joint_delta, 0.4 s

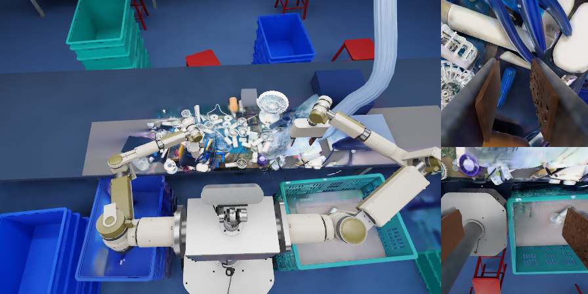R joints 17 36 -109 -74 -100 -124, 424 -363 334, -2 1 -100, 1 -100 -1, 84. L joints 17 72 -78 -75 82 19, 520 175 60, 0 0 -100, -99 -17 0, 24. Camera -131 25 1338, 47 0 -88, -2 -100 -1

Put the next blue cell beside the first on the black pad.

L505558533509505282501
